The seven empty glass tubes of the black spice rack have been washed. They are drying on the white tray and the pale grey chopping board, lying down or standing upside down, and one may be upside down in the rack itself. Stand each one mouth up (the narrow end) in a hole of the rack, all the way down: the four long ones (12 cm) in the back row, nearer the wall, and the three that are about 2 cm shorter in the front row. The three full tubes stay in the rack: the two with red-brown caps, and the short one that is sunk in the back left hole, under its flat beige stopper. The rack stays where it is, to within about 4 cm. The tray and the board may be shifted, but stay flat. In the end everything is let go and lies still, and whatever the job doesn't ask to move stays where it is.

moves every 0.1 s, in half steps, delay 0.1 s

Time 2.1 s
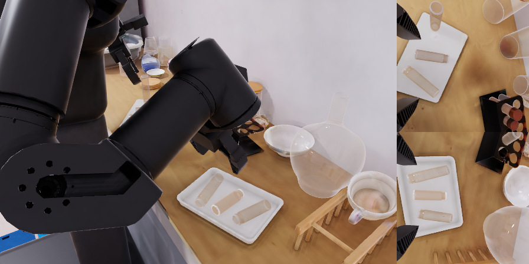C532 R515611389530591527569499427082e460556311 L451608502540591509524500403082e355553495

R452562521506508499464e448476480 L458456486506526515471e478408587
R440566519508488498481 L470472498514544522486
R445562520514470492490 L488496502514558526494
R454556511513458491500 L498502505511556524500e581382634
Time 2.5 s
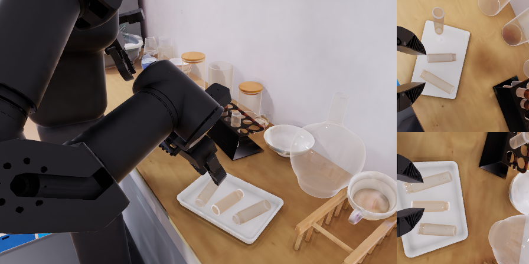C532 R509622394534587534570501429041e453550306 L445603500531595505499506400046e357537511

R454556504511454492500 L500502509510550519500e586360613
R473540496508468494500 L498504505509544518500
R478530493502484499500 L497506504507538517500
R494514497500494500500 L497506511508536514500
